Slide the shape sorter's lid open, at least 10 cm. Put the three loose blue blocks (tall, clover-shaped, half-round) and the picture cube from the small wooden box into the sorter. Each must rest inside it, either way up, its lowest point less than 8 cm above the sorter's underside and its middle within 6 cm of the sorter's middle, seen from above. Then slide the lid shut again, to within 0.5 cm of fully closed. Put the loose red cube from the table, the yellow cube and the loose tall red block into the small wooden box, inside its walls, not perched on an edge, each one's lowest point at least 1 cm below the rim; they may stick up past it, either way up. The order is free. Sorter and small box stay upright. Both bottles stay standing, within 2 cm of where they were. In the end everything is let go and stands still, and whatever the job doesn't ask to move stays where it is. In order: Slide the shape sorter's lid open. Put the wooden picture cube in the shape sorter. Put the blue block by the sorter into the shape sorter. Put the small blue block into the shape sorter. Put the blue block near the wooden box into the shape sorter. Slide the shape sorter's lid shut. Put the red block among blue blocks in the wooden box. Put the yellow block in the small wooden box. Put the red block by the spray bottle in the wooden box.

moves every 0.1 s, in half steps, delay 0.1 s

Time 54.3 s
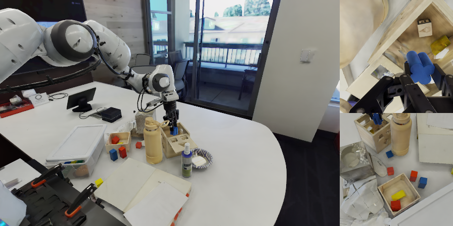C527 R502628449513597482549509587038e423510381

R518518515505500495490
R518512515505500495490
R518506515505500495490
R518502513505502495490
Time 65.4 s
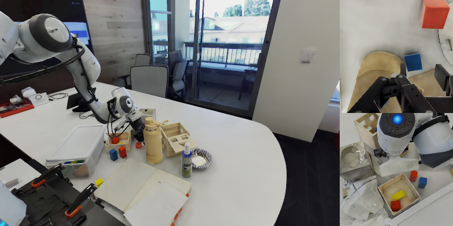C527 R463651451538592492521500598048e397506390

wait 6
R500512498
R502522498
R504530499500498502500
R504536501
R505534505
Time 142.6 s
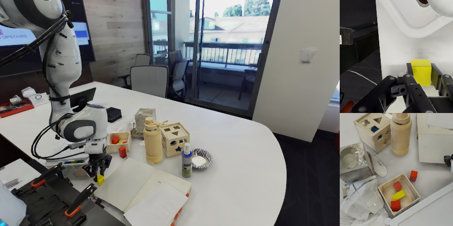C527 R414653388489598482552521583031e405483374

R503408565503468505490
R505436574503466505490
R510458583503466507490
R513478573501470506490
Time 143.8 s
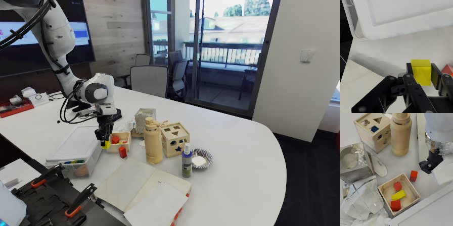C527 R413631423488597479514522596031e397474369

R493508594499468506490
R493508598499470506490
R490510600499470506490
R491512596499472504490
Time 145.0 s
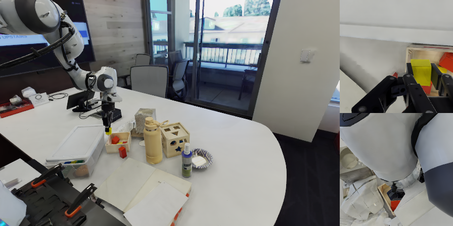C527 R406631453488596474488524596031e396489382

R512544514502492500490
R511540516502494500490
R510540514502494500490
R510538514504494501490
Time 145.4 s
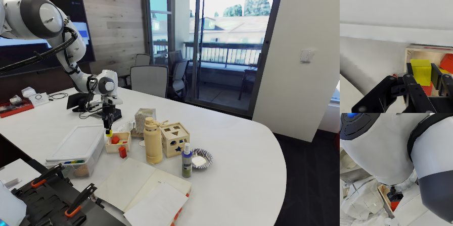C527 R406635453488596473487525596031e397492383

R510534514504494501490
R510530514504494499490
R510526514504494499490
R510524514504494499490
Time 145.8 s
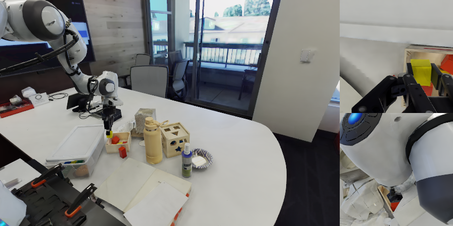C527 R406637453488596473487526596031e397493384

R510522514504494499490
R510522514504494499490
R508522512504494501490
R505518509
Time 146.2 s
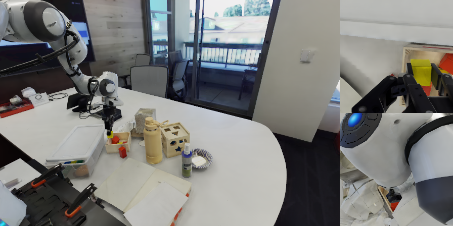C527 R407638454489596473486525596031e397494384

R503510505
R504502503
R502496500
R502494500
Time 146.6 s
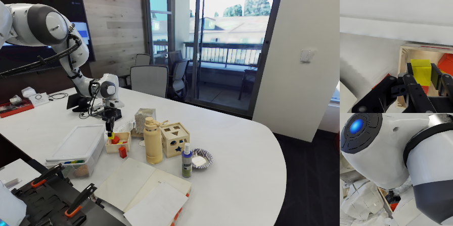C527 R407640455489596474484524596031e398496385

R500494498
R498496498
R497496495
R497496495
R499496496
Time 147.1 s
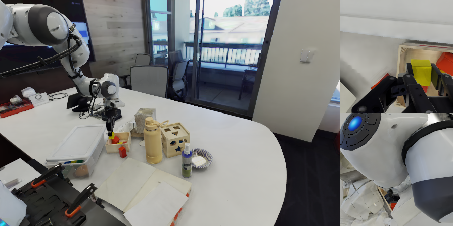C527 R408640455489596475484524596031e398496385

R501496496
R501496496
R499522496500500502490
R498546498501502506490
R498548498501502506490
R498560502501502506490
R499560508
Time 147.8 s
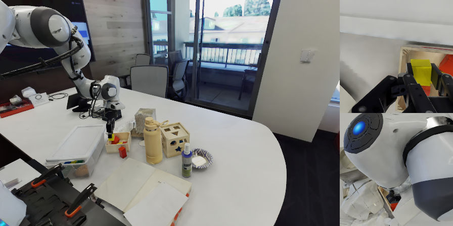C527 R408643453488596474484524596031e399498386

R498558514
R495552517
R495546515
R497540516
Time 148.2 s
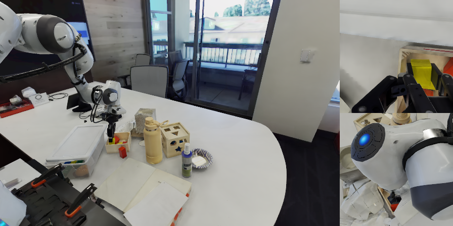C527 R408650453487595473484525596031e400502387

R498536514
R498534514
R498534514
R498534514
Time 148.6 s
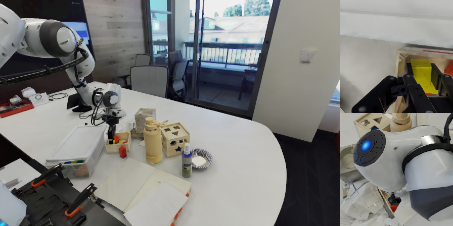C527 R408653453487595473484525596031e400505388

R498530514
R498524512
R498520512
R498516512
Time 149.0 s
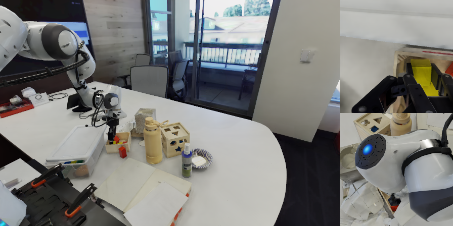C527 R408655453487595473484525596031e400507389

R498514512
R498514512
R498512510
R497510508
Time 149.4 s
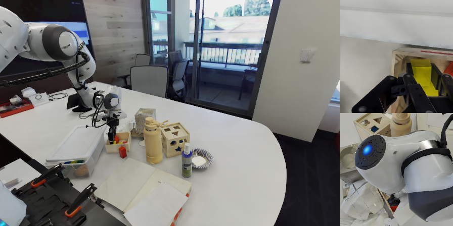C527 R407656454487596474484524596031e400508389

R499506504
hold
hold
hold
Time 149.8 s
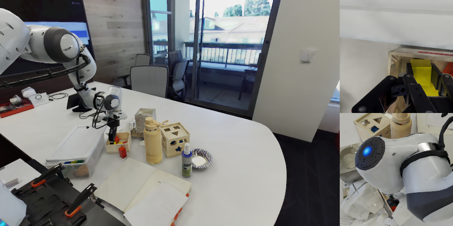C527 R407658454486596475484523596031e401509390

hold
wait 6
R498498498500500500514
R498498498500500500510
R498498498500500500510
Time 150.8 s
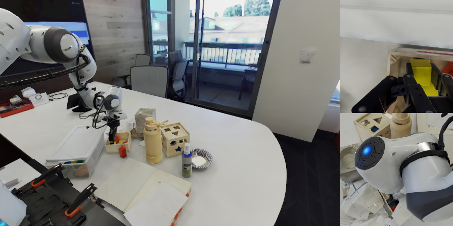C527 R407657455486596475484523596031e401509390

hold
hold
hold
hold
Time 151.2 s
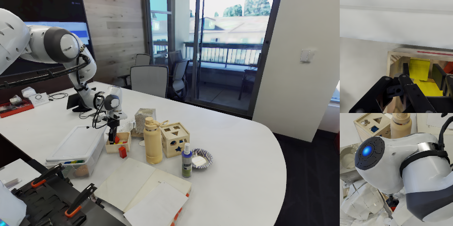C527 R407657454486596475484523596041e400508389

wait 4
R501460492501492496500
R502422486503484494500
R512404480508472489500
R519400473513462484500
R529416462518454481500
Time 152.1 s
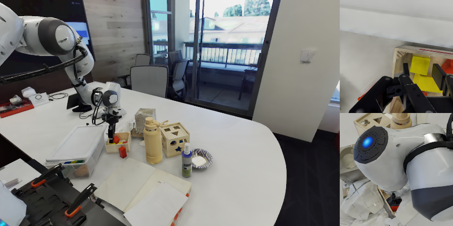C527 R408651454487596476479521596041e400503388

R537434454520452479500
R544448449520452481500
R546454449522452481500
R547456451523450484500
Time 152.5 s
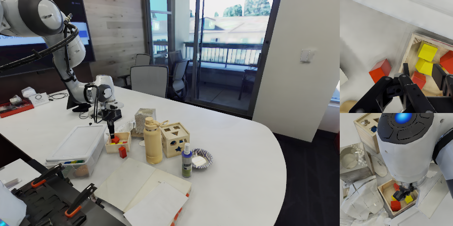C527 R412640450500599487457512590041e398489381

R547456453523450484500
R545454453525452486500
R547450453524452488500
R549456450526454490500
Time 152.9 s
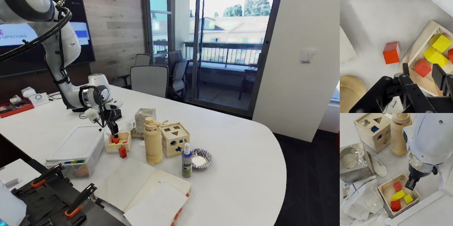C527 R419635445509600502438504578041e398480375

R552462448524458492500
R542474457517468495500
R525498472509478495500
R512514490505486497500
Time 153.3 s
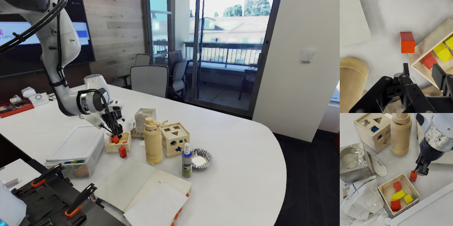C527 R426631438510598514425498566041e401475370

R504526503503490496500
R503532509503492496500
R506536509501494496500
R508536510501494496500
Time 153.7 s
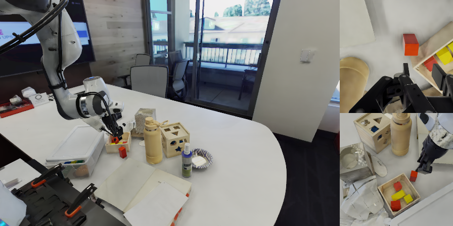C527 R426632435510598517423497563041e402476370

R508534512501494496500
R510532514501494496500
R511532516501494496500
R511528518501494496500
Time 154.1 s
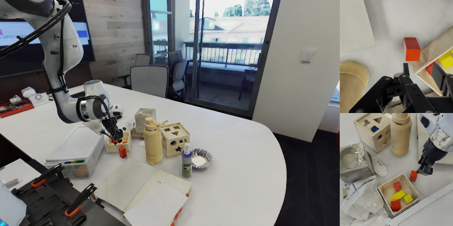C527 R426635434510598517422497563041e402478372

R511522520501494496500
R511518520501494496500
R511514520501494496500
R511514520501496496500
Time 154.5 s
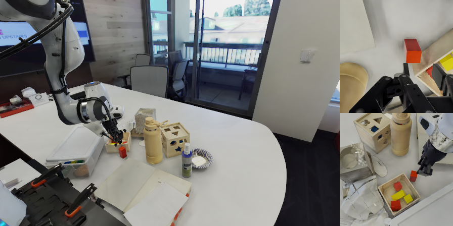C527 R426637434509598517422496562041e402479373

R511514518501496496500
R509514516
R506512511
R503506507
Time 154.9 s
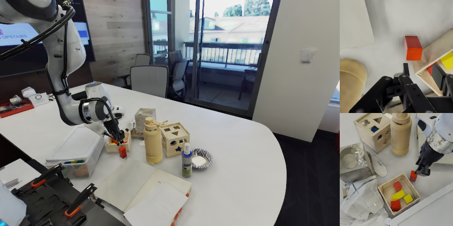C527 R427638436510598518420498561041e402481374

hold
hold
R498496500
R498496498
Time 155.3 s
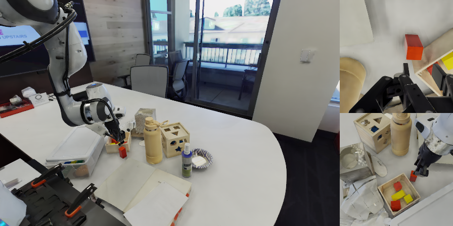C527 R428639437511598518420498560041e402482375

R496496497
R498496498
R498496498
R498496498
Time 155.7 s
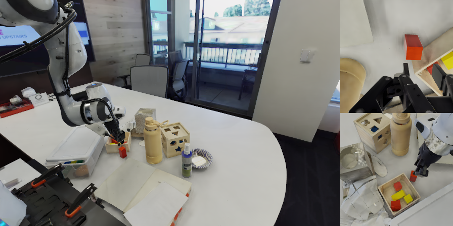C527 R428639437511598518421498561041e402482375

R498496498
R498496498
R501514496500496500507
R503532494500494498507
R503548494500494498505
R503560494
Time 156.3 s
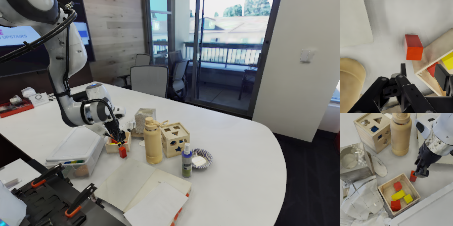C527 R428640437511598518420498560048e402483376

R502560500
R503548507
R505540509
R505536509
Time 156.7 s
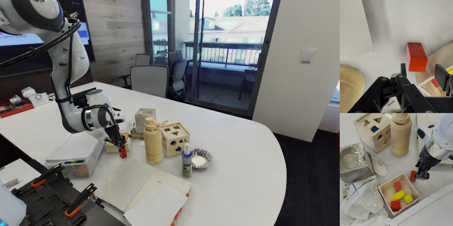C527 R427646435511598518419498559048e402487379

R505534507
R505534507
R505534507
R505534507
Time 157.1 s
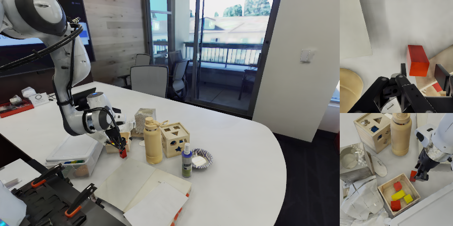C527 R427649435511598518419498558048e402490381

R505532507
R505526507
R505520507
R505516507
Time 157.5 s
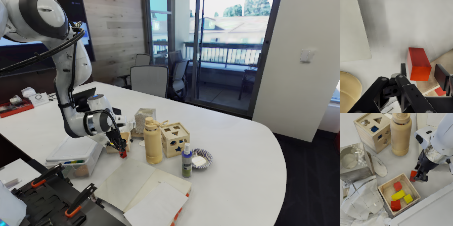C527 R427651435511598518419498558048e402492382

R503514507
R503512505
R501510504
R502506502
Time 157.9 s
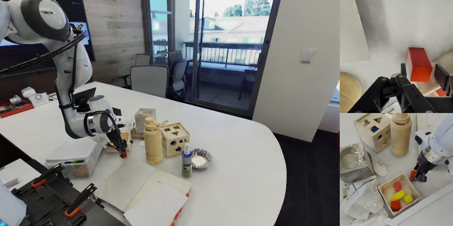C527 R428653436511598518419498559048e402494383

hold
hold
hold
hold
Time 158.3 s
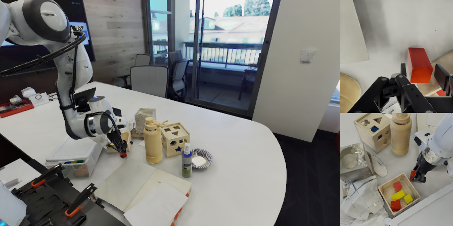C527 R428654436511598518419498559048e402495383

hold
hold
hold
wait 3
R498498498498500502460
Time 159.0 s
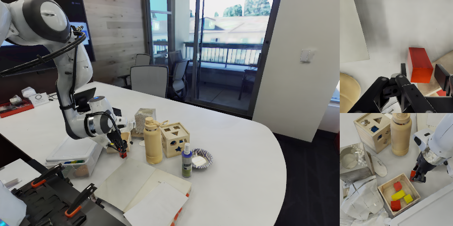C527 R428653436511598518419498559048e402495383

R498498498498500502460
R498498498498502502460
R498498498498502502466
R498498498498502502471
